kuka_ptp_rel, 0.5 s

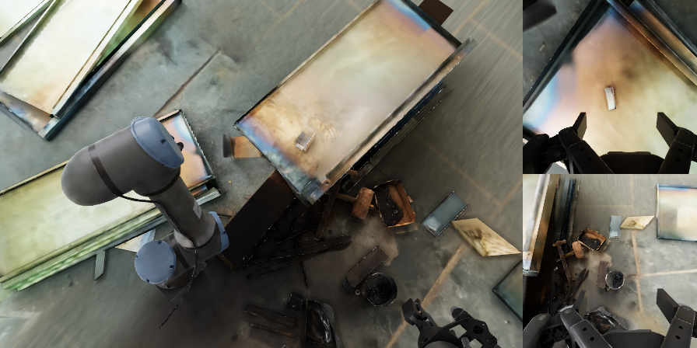R joints -72 -53 -113 -77 83 15, 370 -309 605, 47 2 -89, 2 -100 -1, 88. L joints -17 -111 -142 -18 90 140, 231 569 119, 0 0 -100, -93 -37 0, 87. Camera 165 15 1511, 19 18 -97, 70 -72 0

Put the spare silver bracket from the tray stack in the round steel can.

L: PTP_REL {A1 -0.46, A2 -6.06, A3 0.46, A4 5.67, A5 -0.28, A6 -4.18}
L: GRIP(32.0)
